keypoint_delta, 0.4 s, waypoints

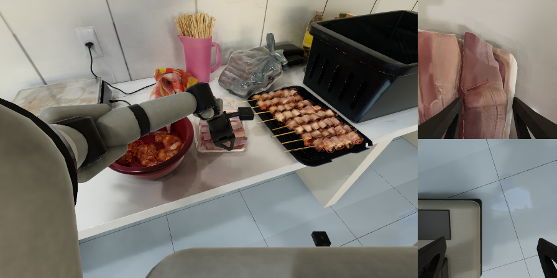R 342 793 170, 1 96 29, 100 -1 0, 89. L 59 504 480, 38 93 5, 13 0 -99, 51. Base. Camera 541, -1 71 70, 100 1 0

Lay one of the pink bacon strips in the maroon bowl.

R500500500500500500500500500 L501505501501501495499501504
